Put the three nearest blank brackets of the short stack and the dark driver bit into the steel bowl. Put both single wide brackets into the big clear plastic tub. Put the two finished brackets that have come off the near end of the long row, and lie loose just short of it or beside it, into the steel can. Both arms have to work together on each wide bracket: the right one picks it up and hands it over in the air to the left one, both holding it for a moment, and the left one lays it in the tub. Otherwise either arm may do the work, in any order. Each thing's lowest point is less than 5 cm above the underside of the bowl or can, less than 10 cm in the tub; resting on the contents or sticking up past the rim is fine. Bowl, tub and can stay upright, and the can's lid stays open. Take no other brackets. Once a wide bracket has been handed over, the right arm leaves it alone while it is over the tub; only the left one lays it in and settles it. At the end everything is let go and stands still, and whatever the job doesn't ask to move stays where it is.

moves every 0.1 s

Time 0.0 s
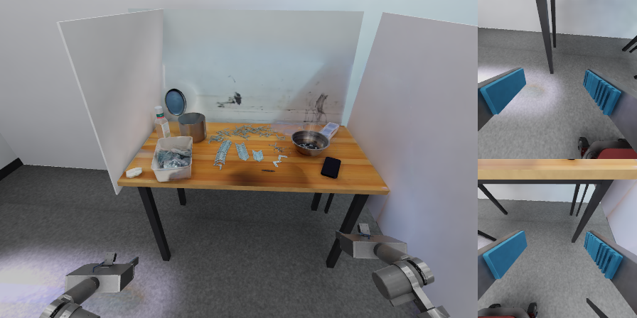C536 R597665370502566575600501497075e601628249 L405682356498566575600501501075e403631235 E500536

L505500502499500498500e501500503 B500500503
R502500499 L516499507497498492500e504500512
R502500499 L534497512494497485500e507499524
L554493515491497480500e510498534
L572485516488498476500e512494543
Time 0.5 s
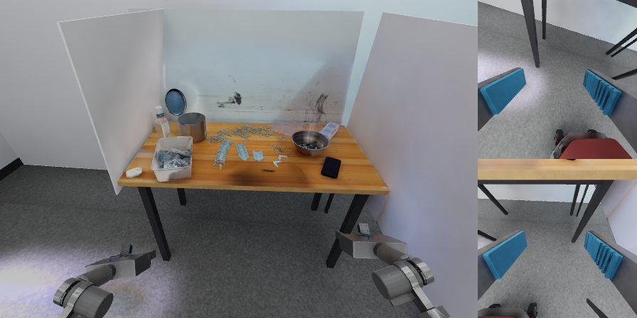C536 R597665370502566575600501497075e601628249 L424680360513573567597477505075e406630245 E500536

L586475511485502475500e514490549
L595465503483506476500e516485553
L597454493481509478500e517480554
L592448479480512483500e517475552
L580444468481515488500e516471549
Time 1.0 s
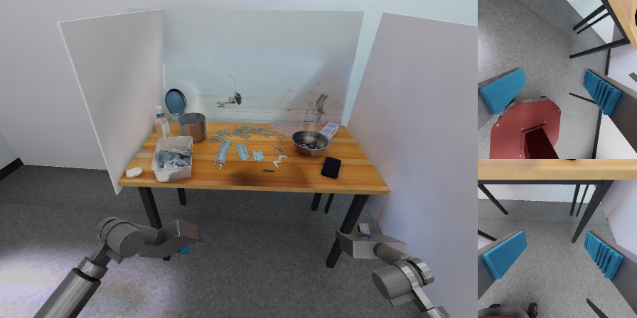C536 R597665370502566575600501497075e601628249 L474659355551579534582444506075e414621272 E500536

L564445462483516493500e515469543
L547451461485515498500e514470537
L532460462488514500500e511473528
L518470470492511501500e508480519
L508483483496506502500e505488511
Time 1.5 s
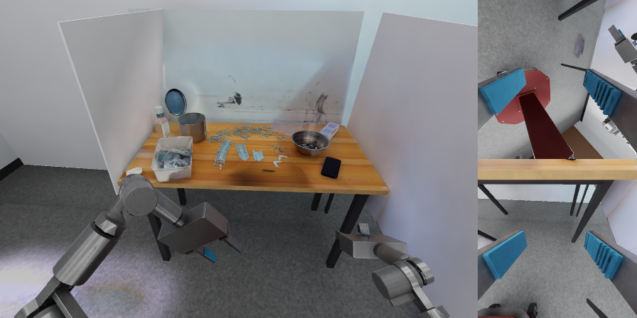C536 R597665370502566575600501497075e601628249 L494639336558582501582442499075e420608288 E500536

L502493495e502495505
hold
hold
hold
hold
hold
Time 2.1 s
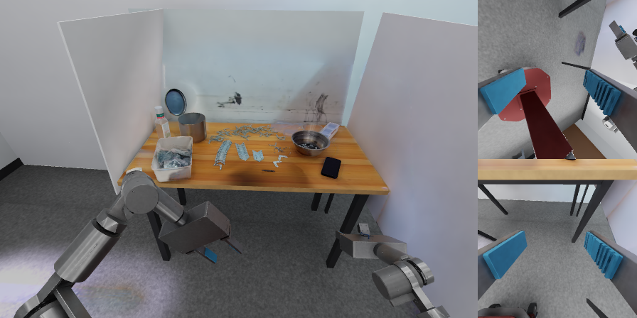C536 R597665370502566575600501497075e601628250 L494638335557582500582443499075e420607289 E500536

hold
R497499501500500501500e500499502
R488496502498500504500e501498507
R477491503496499508500e502496514
R467487503495498510500e503494519
R458485500493498512500e504491523
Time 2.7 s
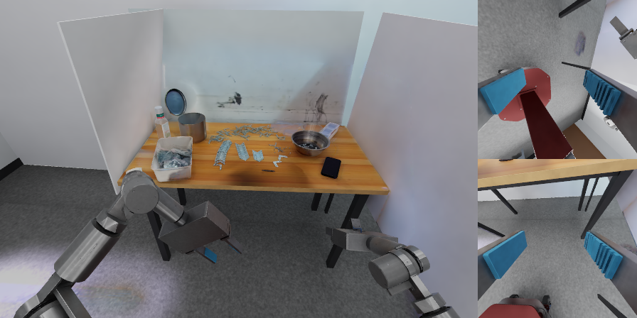C536 R585661370492570571599514498075e602626256 L494638335557582500582443499075e420607289 E500536

R450483495490497513500e505488528
R446482488487495511500e505485531
R447481479485493509500e505483533
R451483469483493506500e505481532
R459483462482493502500e505478532
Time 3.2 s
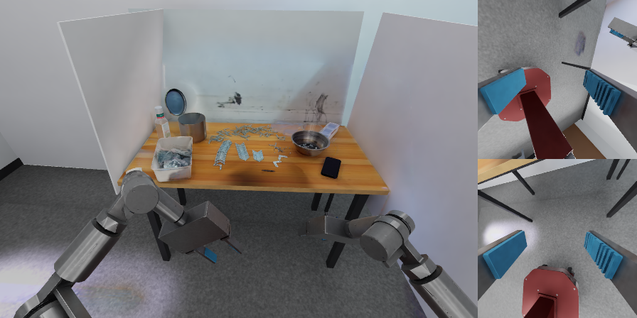C536 R558652359473584547595530501075e604617272 L494638335557582500582443499075e420607289 E500536

R470486454481492498500e506476531
R483489450481492495500e506475528
R495490450482493491500e505475525
R506490453484494488500e504475523
R514490458486495487500e504477519
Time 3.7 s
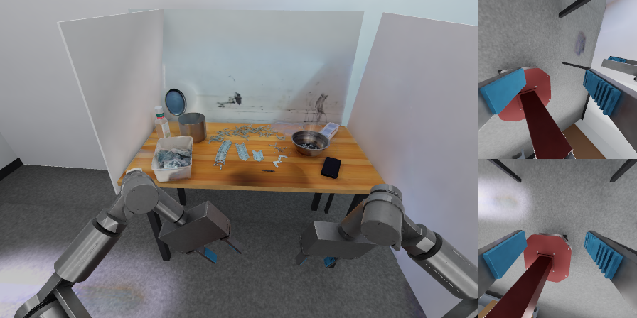C536 R553647332483598512599517504075e607604286 L494638335557582500582443499075e420607289 E500536

R519490464489496487500e503479516
R519491472492496488500e503483512
R517493481494498490500e501487509
R511496490496499495500e501493505
R504498497e501498501
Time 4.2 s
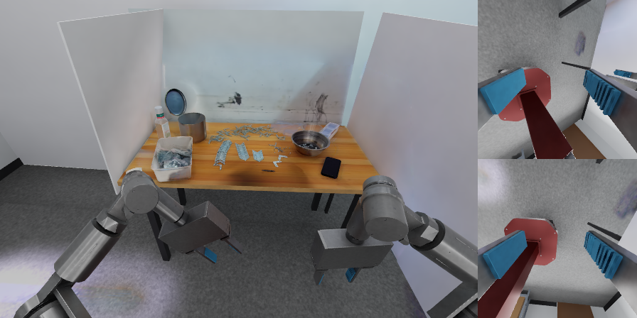C536 R561643321499600500600501507075e608597292 L494638335557582500582443499075e420607289 E500536

hold
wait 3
B505500501
B510499501
B515499502
B518499502
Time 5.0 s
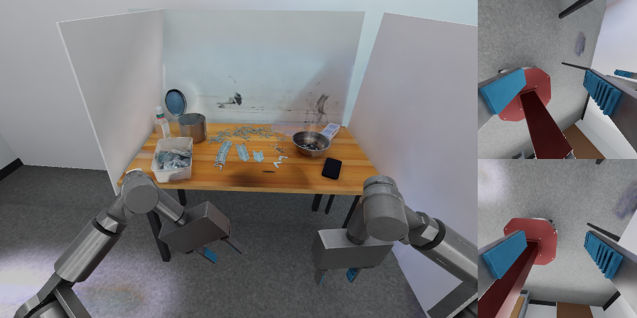C536 R565642322499600500600501508075e612596293 L498638335557582501582443499075e425606288 E500536

B518498502
B518498503
B518498503
B518498503
B518498502
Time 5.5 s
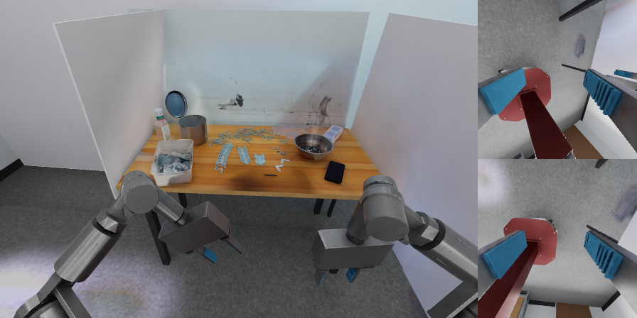C537 R561647319499600500600501507075e608601290 L495642333557582500582443498075e420610287 E500536

B518498502
B518498502
B518498503
B518498503
B518498503
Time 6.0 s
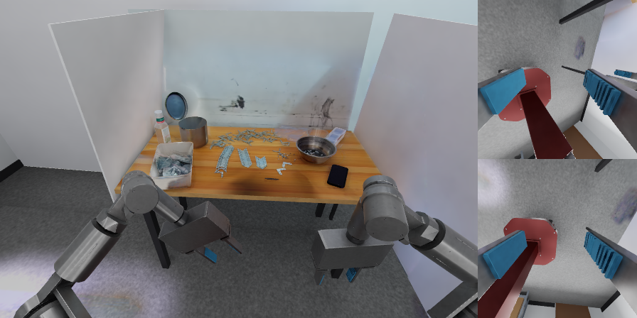C537 R560647321499600500600501508075e607601292 L493642335557582500582443499075e419610288 E500536

B518498503
B518497502
B518497502
B518497503
B518498503
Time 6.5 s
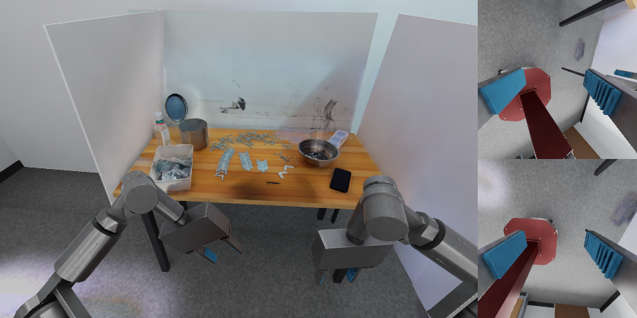C536 R559648321499600500600501508075e606601292 L493643335557582500582443499075e419611288 E500536

B518498503
B518498502
B518498502
B518498503
B518498503
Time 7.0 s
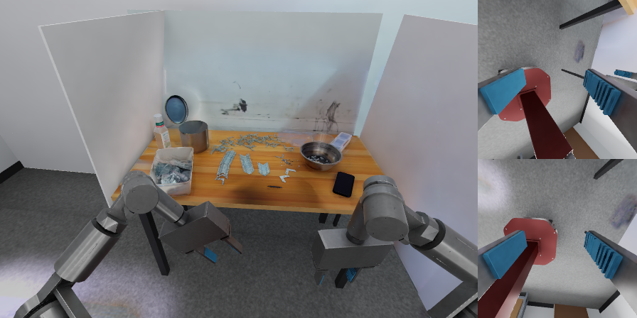C536 R561646322499600500600501508075e608600293 L494642335557582501582443499075e420610288 E500536

B518498503
B518498503
B518498502
B518497502
B518497503
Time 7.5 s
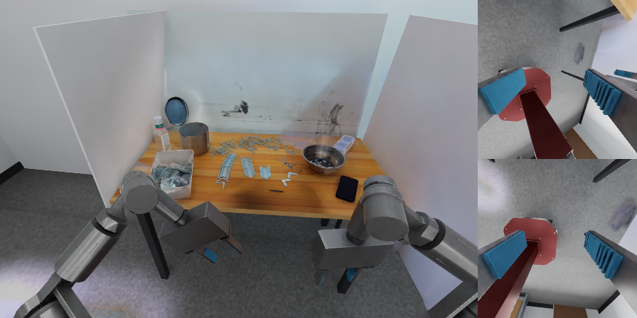C536 R561646320499600500600501507075e608600290 L494641334557582500582443498075e420609288 E500536

B518497503
B518498503
B518498502
B518498502
B518498503
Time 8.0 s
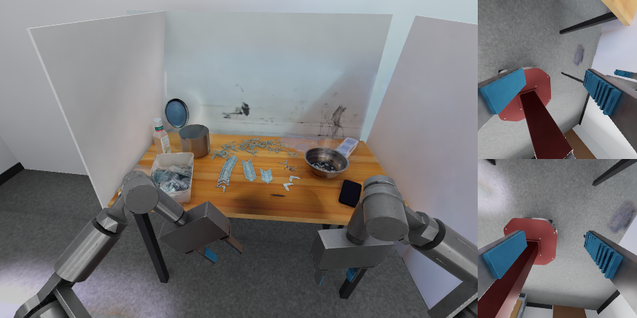C536 R559647319499600500600501508075e605600290 L492642333557582500582443499075e418610286 E500536

B518498503
B518498503
B518498503
B518498502
B518498502
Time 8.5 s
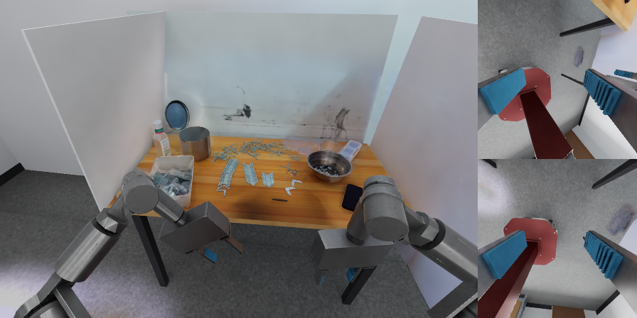C536 R560645320499600500600501507075e607599290 L494641334557582500582443498075e419609288 E500536

B518497503
B518497503
B518497503
B518498502
B518498502
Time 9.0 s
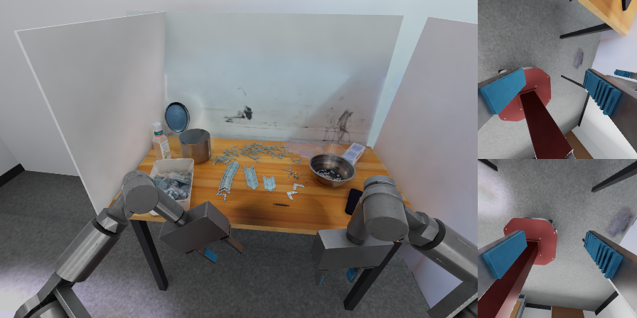C536 R561645320499600500600501508075e608599291 L494641334557582500582443499075e420609287 E500536

B518498502
B518498503
B518498503
B518498503
B517498503
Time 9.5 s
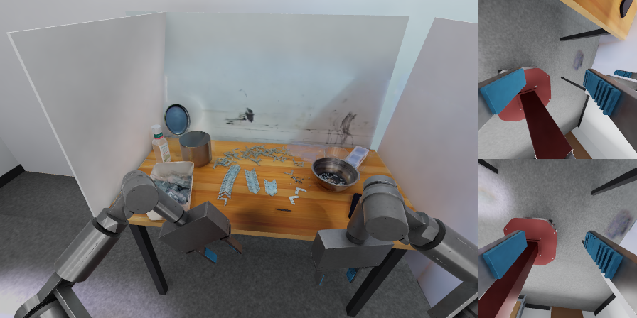C537 R561646317499600500600501508075e608600288 L494641331557582500582443499075e420610285 E500536

B517498502
B517498502
B518498502
B518498503
B518498503
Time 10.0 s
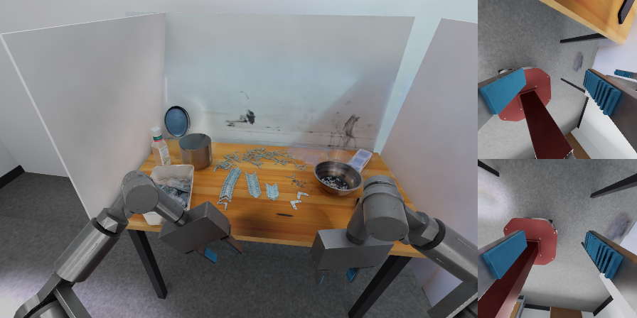C536 R562644323499600500600501507075e609598293 L495639337557582500582443498075e421608291 E500536

B518498503
B518498502
B518498503
B518498503
B518498503
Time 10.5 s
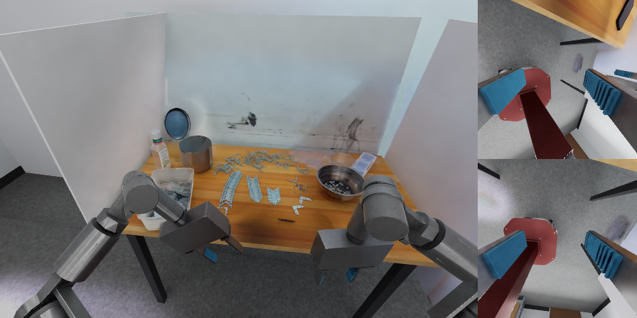C536 R556645321499600500600501508075e603599292 L490641334557582501582443499075e416609288 E500536

B518498502
B518498502
B518498502
B518498503
B518498503
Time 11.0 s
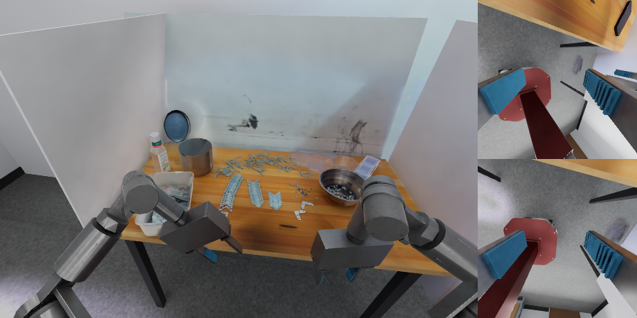C536 R562647321499600500600501508075e609601292 L495642335557582500582443499075e421610288 E500536

B518498503
B518498502
B518498502
B518498503
B518498503
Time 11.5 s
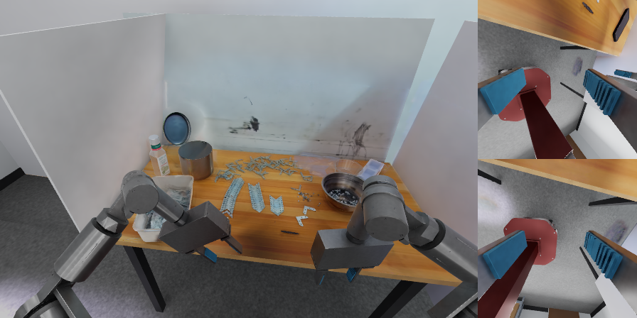C536 R559643322499600500600501508075e606597293 L492638336557582500582443499075e418607290 E500536

B518498503
B518498503
B518498502
B518498502
B518498502
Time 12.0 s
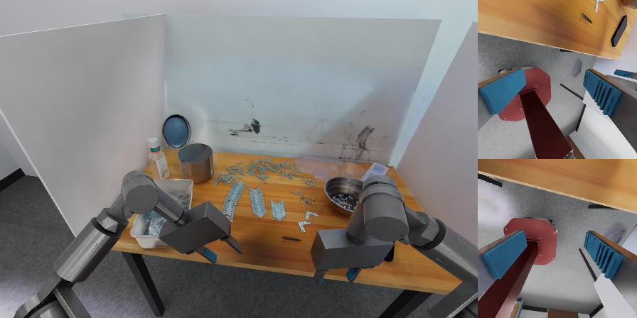C536 R556644318499600500600501508075e603598289 L489639332557582501582443499075e416607285 E500536

B518499503
B518499503
B518499503
B518499503
B518499502
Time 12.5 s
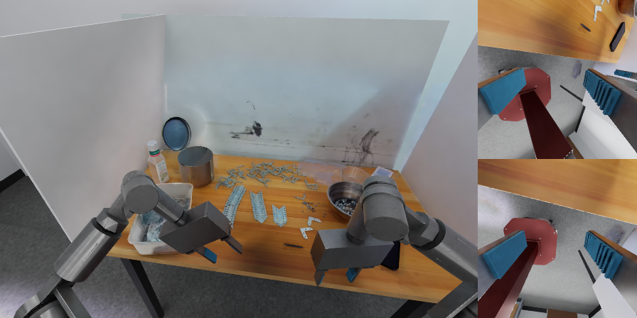C537 R564650324499600500600501507075e610604294 L497645337557582500582443499075e423613291 E500536

B518499502
B518499503
B518499503
B518499503
B518500502
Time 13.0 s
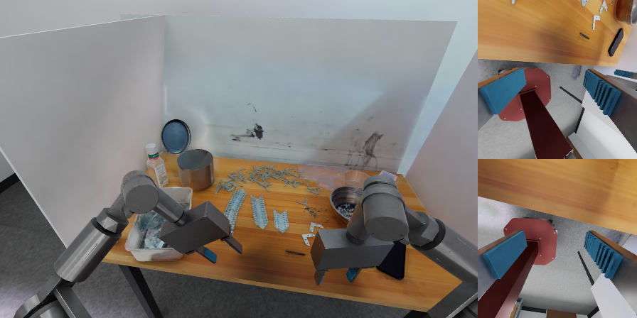C536 R561646323499600500600501507075e608600293 L495642337557582500582443498075e420610291 E500536

B518500502
B518500502
B518500503
B518500503
B518500503
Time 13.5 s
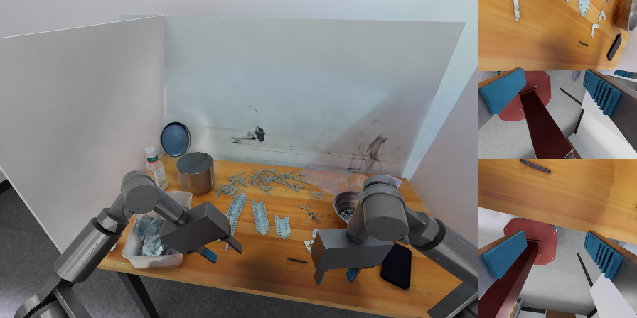C536 R559648324499600500600501508075e606602295 L492643338557582500582443499075e418611291 E500536

B518500503
B518499502
B518499502
B518499503
B518500503
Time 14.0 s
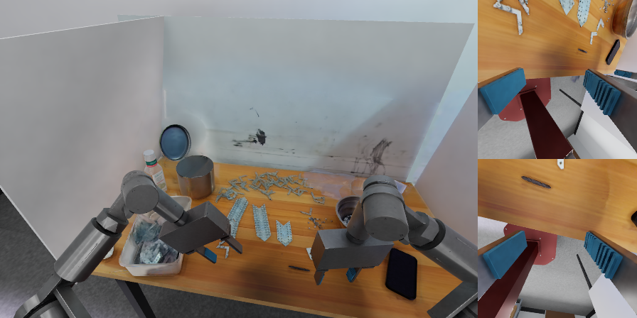C536 R561647322499600500600501508075e608601292 L494642335557582500582443499075e420610289 E500536

B518500503
B518500503
B518500502
B518500502
B518500502
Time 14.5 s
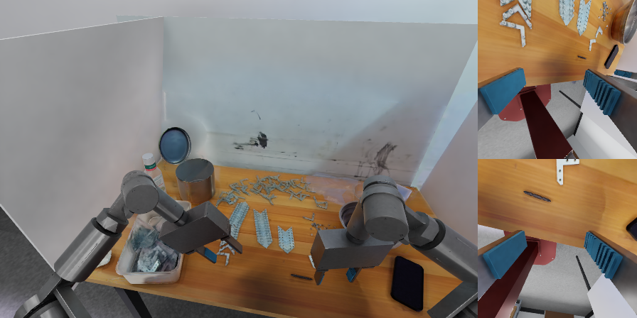C536 R566641324499600500600501509075e613595296 L499636337557582501582443500075e425604289 E500536

B518500503
B518500503
B518500503
B518500503
B518499503
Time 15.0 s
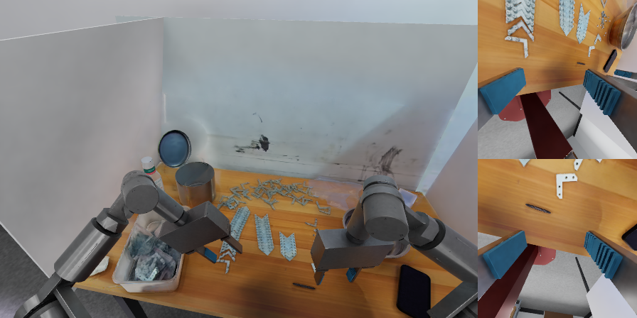C537 R563648316499600500600501507075e610602287 L497643330557582500582443499075e423612284 E500536

B518499502
B518499502
B518500502
B518500503
B519500503
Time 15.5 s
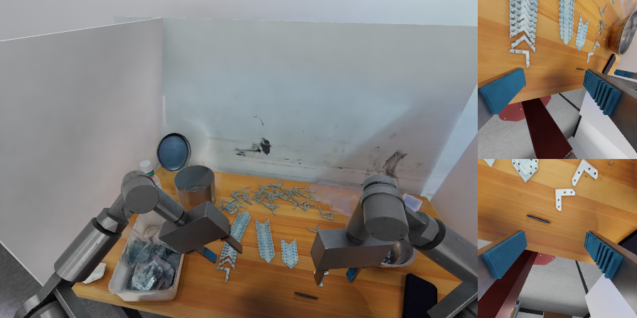C536 R560645322499600500600501508075e608599293 L494640335557582501582443499075e420609289 E500536

B519500503
B519500503
B518500503
B518500502
B518500502
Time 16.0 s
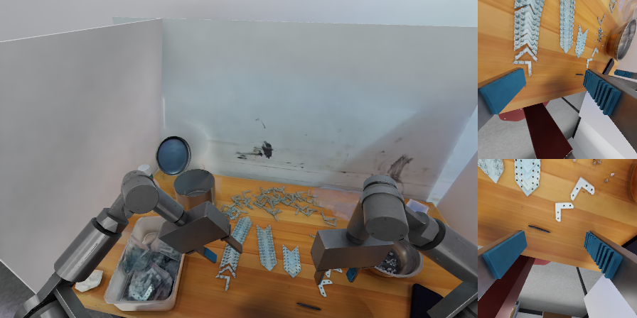C536 R562646322499600500600501508075e609600293 L495642336557582500582443499075e421610290 E500536

B518499502
B518499503
B518499503
B518500503
B518500502
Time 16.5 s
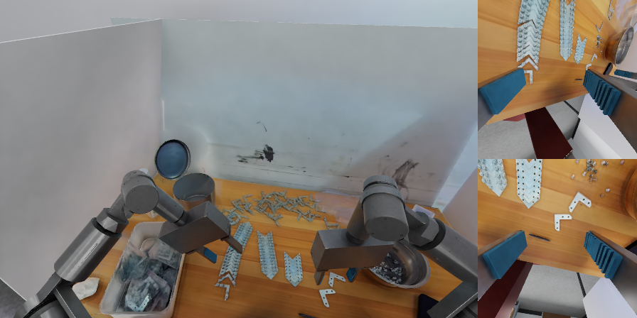C536 R560645320499600500600501507075e607599290 L493641334557582500582443498075e419609288 E500536

B513500502
B508501501
hold
hold
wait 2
R500516498e502508493
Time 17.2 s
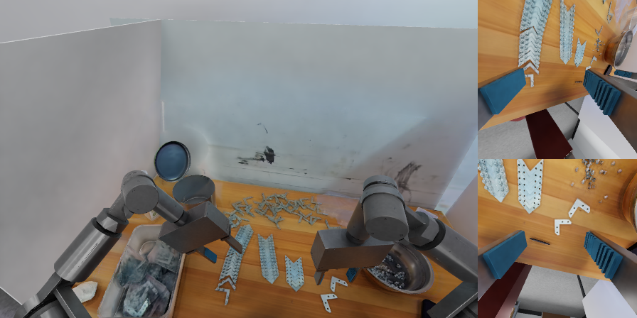C536 R561647321499600500600501508075e609601290 L495642334557582501582443499075e421610287 E500536

R501550491e508525478
R504572482500499499500e512534465
R505559481500498499500e510527470
R502526489e505512485
R500505497
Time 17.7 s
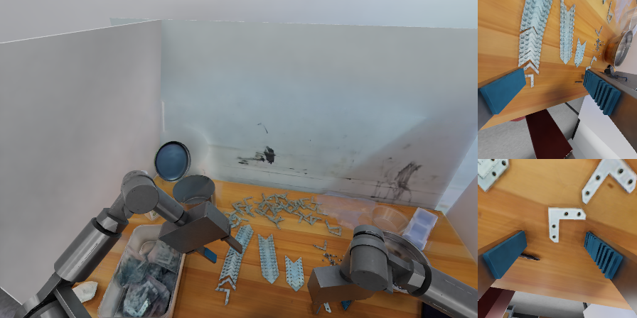C536 R563671313500600499599500510075e612612279 L495642334557582501582443499075e421610287 E500536

hold
hold
hold
R500500501500500500460
R500501501500501500460
R499501501500501500476
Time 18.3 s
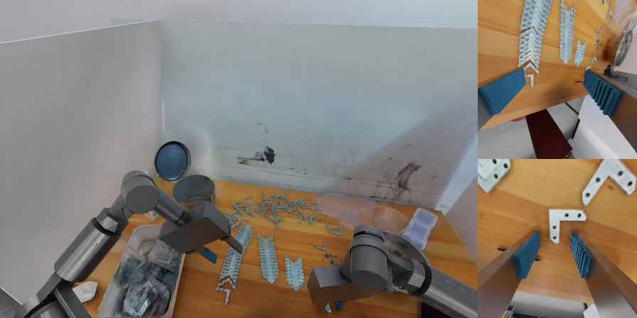C536 R563671314500600500599500510036e612612279 L495642334557582501582443499075e421610287 E500536

R499501502500500500489
R499501502
R500501502
R500505501
R500508500
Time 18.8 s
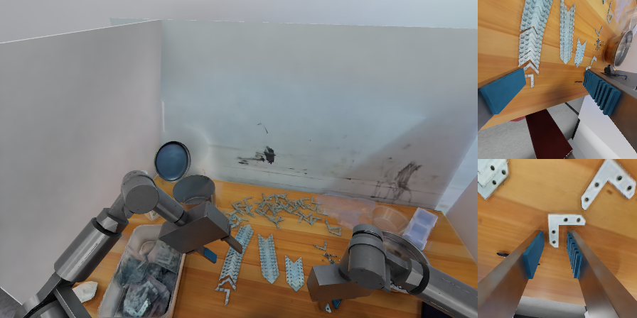C536 R563672315500600500600500509029e612612279 L495642334557582501582443499075e421610287 E500536

R500506500
R500503500500500500471
R500501500500500500471
R500500501500500500494
hold
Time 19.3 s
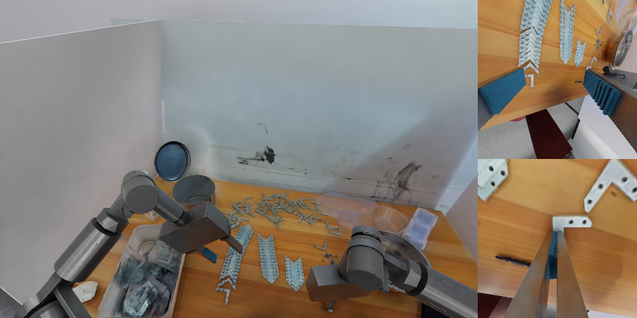C536 R562673316500600501600500509000e612612279 L495642334557582501582443499075e421610287 E500536

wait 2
R500494500
R500488500
R500486500
R500486500
R500487500
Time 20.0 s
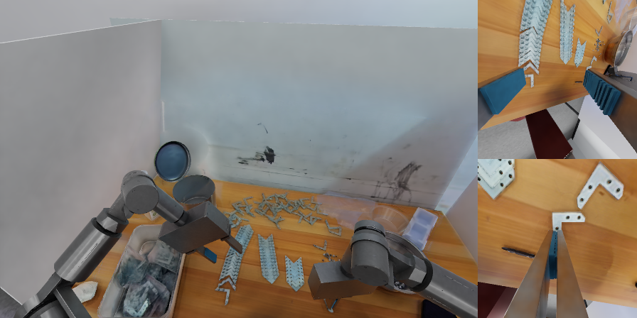C536 R563668315501600500600499510000e612611280 L495642334557582501582443499075e421610287 E500536

R500492501
R500498501
hold
hold
R500500500500500500528
R500500500500500500528
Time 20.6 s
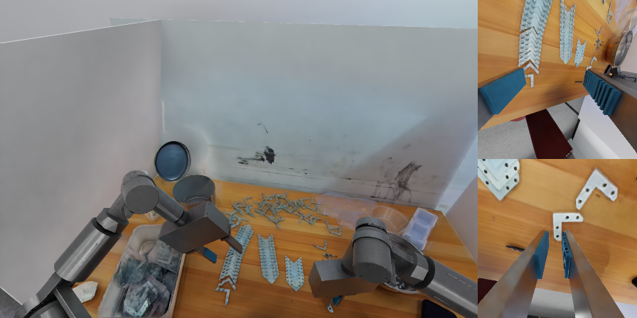C536 R563667315500600500600500510022e612610281 L495642334557582501582443499075e421610287 E500536

R500500500500500500511
hold
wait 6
R501506499
R502511499
R501512499500499501500
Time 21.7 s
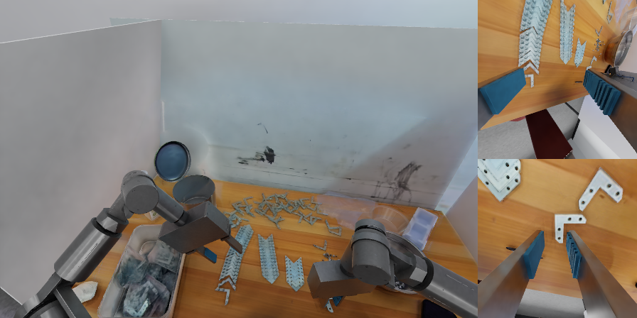C536 R562669315499600501599501510028e612611280 L495642334557582501582443499075e421610287 E500536

R501511499
R502507499
R501507500
R500508500
R500506499
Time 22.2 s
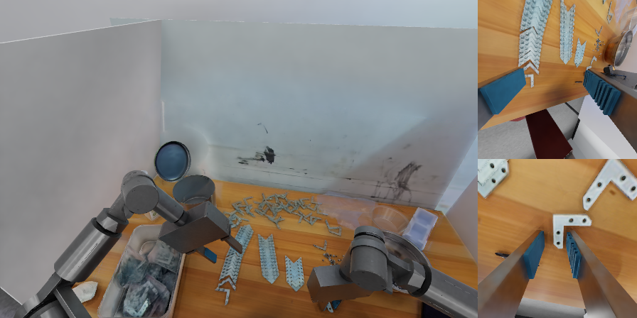C536 R563673315499600501599501511028e613612279 L495642334557582501582443499075e421610287 E500536

R500503500500500500472
R500501500500500500472
R500500500500499500490
R500500500500500500490
R499500500500500500490
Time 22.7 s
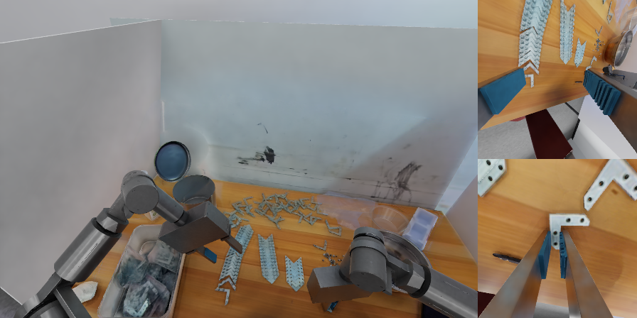C536 R563673315499600501599501511011e613612278 L495642334557582501582443499075e421610287 E500536

R500494500
R500488500
R500486501
R500486501
R500486500
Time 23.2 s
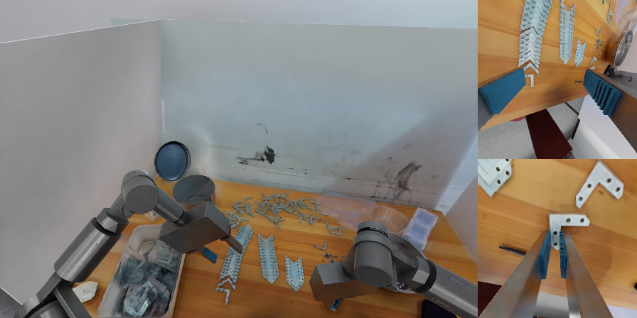C536 R564668314500600500599500511011e613611280 L495642334557582501582443499075e421610287 E500536

R500492500
hold
hold
hold
R489500500499500504490e496502500
R460499502498499514490e488507498
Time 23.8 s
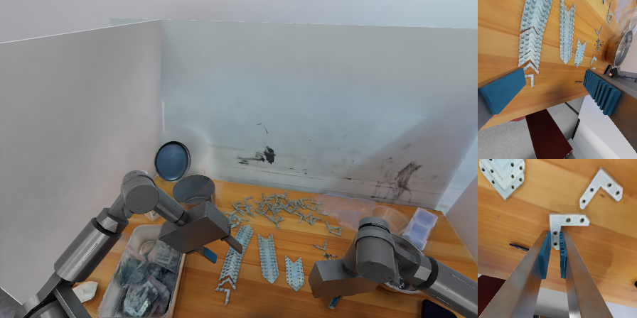C536 R559666315494600500599506511011e611611280 L495642334557582501582443499075e421610287 E500536

R427494504498499526490e479513495
R404483507497500535490e471517491
R397472510497502540490e466518488
R403463514497505541490e466518485
R420460516497507537490e468515485
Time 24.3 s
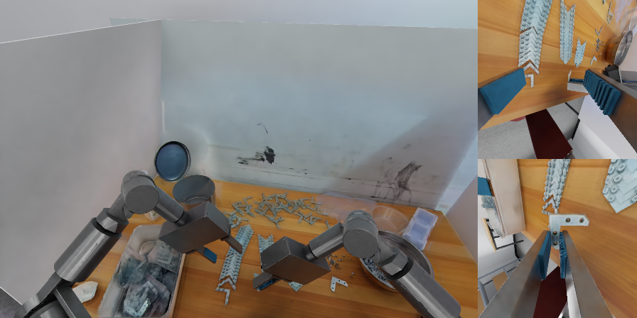C536 R510653321432574498573568507011e597619275 L495642334557582501582443499075e421610287 E500536

R443465515498508528490e475511487
R469478511498506517490e484506491
R489493504499502506490e493502497
R498499501
R500500500
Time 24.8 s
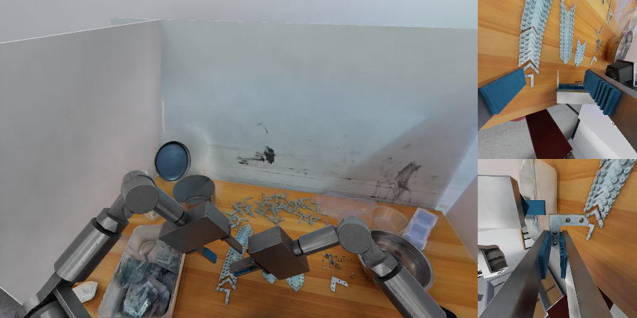C536 R498645325418558501558582500011e590622272 L495642334557582501582443499075e421610287 E500536

hold
hold
L504505499500500500460
L508509498500500500460
L508509498500500500473
L507508499500500500485e490498504
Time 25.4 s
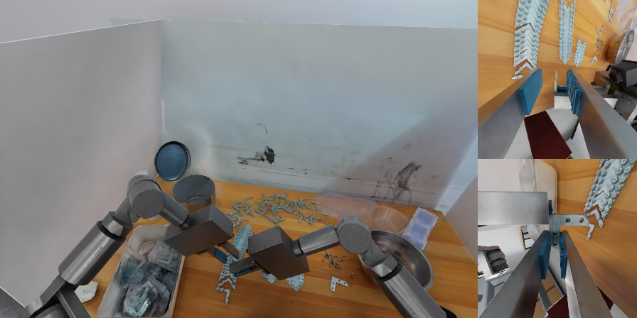C536 R498645325418558501558582500011e590622272 L498644333557582500582443499029e422611286 E500536

L507507499500500500494e488497506
L506507498
L505506498
L505505499
Re506498503 L504505499e493497504
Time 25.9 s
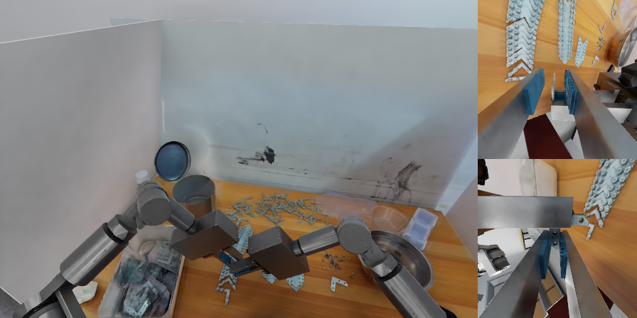C536 R498645324418557501557582500011e590622272 L501648332557582500582443499025e420610287 E500536

Re506498503 L502502499500500499475e491497504
L500500500500500500475
hold
hold
hold
